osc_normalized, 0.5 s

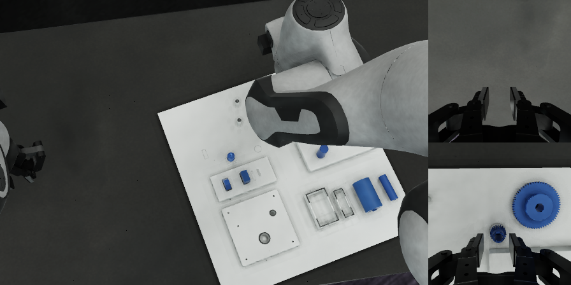R 526 -188 52, 1 -2 -100, 17 -99 2, 30. L 430 290 181, 0 0 -100, 18 -98 0, 26. Camera 157 26 1007, 31 -6 -95, -18 -98 0

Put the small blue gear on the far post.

[0.001, -0.002, 0.003, -0.005, -0.002, 0.000, 0.29, 0.000, 0.000, 0.000, 0.000, 0.000, 0.000, 0.38]
